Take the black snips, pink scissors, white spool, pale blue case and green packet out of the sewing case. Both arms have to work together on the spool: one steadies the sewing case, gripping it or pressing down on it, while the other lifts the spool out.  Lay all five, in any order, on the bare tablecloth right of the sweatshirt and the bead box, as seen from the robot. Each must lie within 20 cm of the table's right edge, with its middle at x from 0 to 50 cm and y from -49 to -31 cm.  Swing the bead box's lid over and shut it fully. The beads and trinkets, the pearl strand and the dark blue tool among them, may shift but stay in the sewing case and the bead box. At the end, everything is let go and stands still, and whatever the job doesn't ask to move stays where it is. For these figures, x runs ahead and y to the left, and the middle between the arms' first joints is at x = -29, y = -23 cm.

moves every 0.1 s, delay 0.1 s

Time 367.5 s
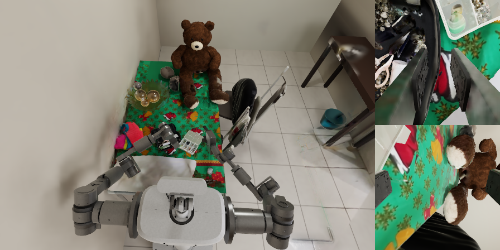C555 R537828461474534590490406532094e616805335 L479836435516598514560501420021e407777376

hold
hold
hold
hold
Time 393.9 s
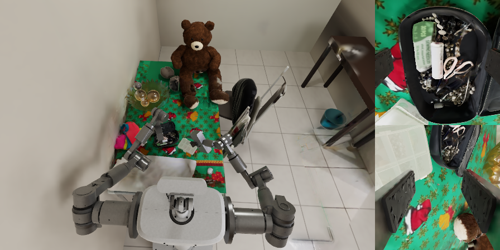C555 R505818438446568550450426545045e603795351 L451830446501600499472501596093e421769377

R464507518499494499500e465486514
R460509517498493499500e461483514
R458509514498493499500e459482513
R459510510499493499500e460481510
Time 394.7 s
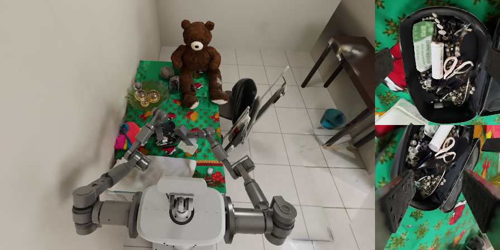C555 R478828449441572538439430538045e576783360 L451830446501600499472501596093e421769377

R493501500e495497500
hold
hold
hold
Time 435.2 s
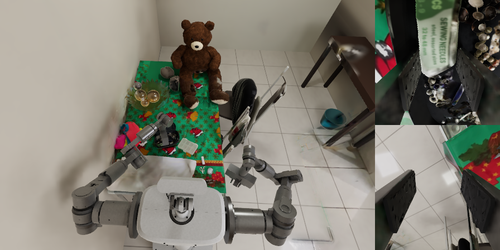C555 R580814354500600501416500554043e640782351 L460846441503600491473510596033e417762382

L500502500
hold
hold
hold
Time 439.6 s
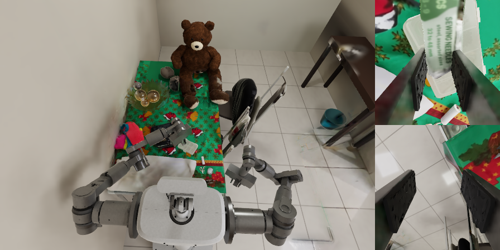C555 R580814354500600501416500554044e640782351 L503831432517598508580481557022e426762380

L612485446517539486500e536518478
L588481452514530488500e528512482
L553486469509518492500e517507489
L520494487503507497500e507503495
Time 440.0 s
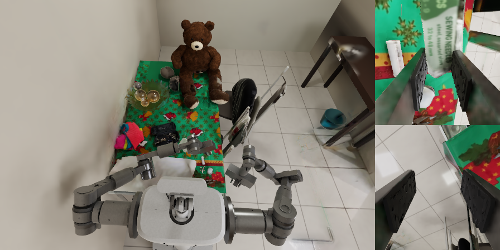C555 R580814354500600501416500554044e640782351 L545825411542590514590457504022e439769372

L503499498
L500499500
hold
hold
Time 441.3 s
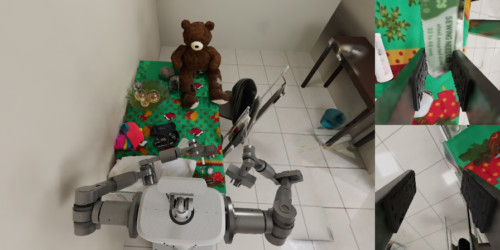C555 R580814354500600501416500554044e640782351 L548833409544589514590456501022e441775366

L500512500
L501512500
L501512500
L500512500
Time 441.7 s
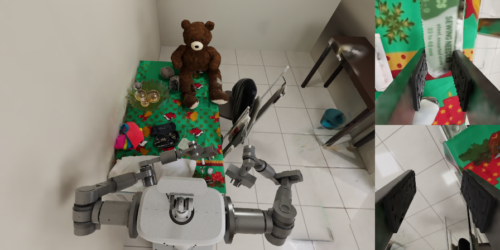C555 R580814354500600501416500554044e640782351 L548838409544589514590456501022e441777365

L500512500
L500510500
L500507500
L500503500500500500516
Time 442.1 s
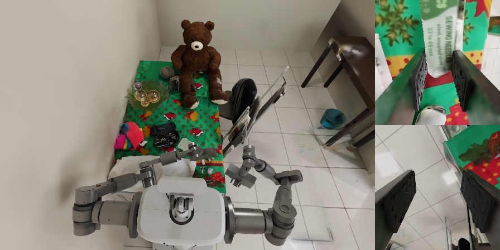C555 R580814354500600501416500554044e640782351 L548843409544589514590456501022e441778364

L500500500500500500516
L500500500500500500505
hold
hold
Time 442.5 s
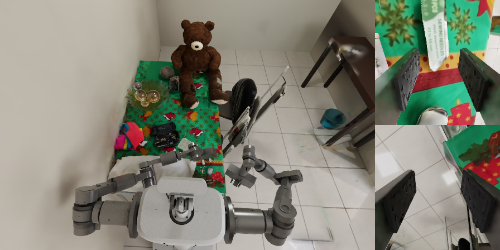C555 R580814354500600501416500554044e640782351 L547843409544589514590456501038e441778364

hold
L501496500
L501493500
L500489500
L500486500
L500490500
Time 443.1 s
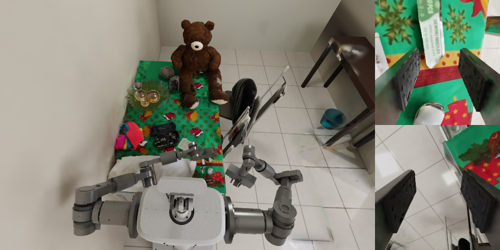C555 R580814354500600501416500554044e640782351 L548840409543589514590456501038e441777365

L500491500500500500540
L500488500500500500540
L500491500500500500537
L500491500500500500516
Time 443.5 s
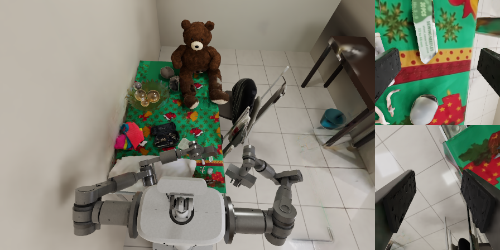C555 R580814354500600501416500554044e640782351 L548835409544589514590456500089e441776366

L500487500500499500505
L500490500
L500491500
L500488500
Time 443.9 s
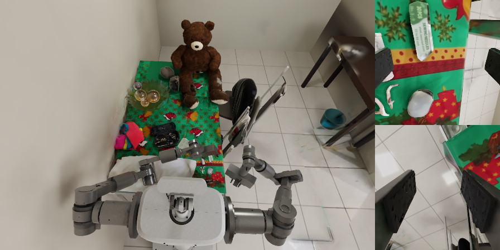C555 R580814354500600501416500554044e640782351 L548832409543589514590456501093e441775367

L500491501
L500491501
L500487500
L500490500
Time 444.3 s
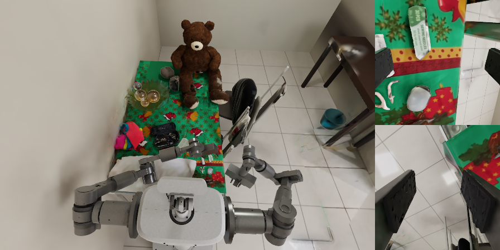C555 R580814354500600501416500554044e640782351 L547827409543589514590456501093e441773368

L500497500
hold
hold
hold
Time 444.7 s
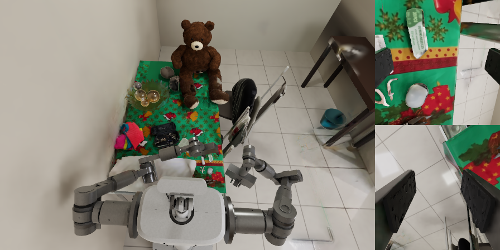C555 R580814354500600501416500554044e640782351 L548826409543589514590456501093e441772368

hold
hold
hold
hold
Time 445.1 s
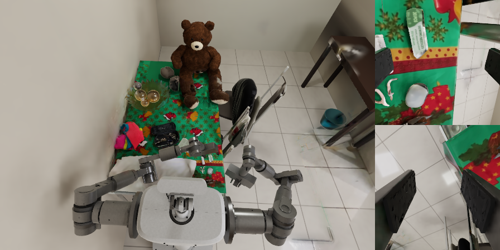C555 R580814354500600501416500554044e640782351 L548826409543589514590456501093e441772368

hold
hold
hold
hold
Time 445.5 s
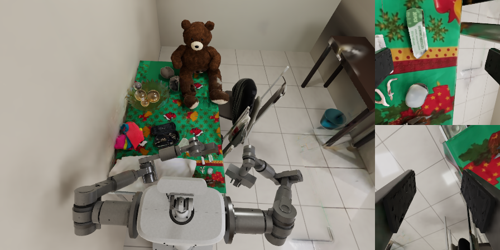C555 R580814354500600501416500554044e640782351 L548826409543589514590456501093e441772368

hold
hold
hold
hold
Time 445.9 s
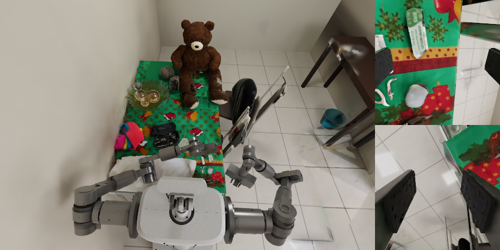C555 R580814354500600501416500554044e640782351 L548826409543589514590456501093e441772368

done
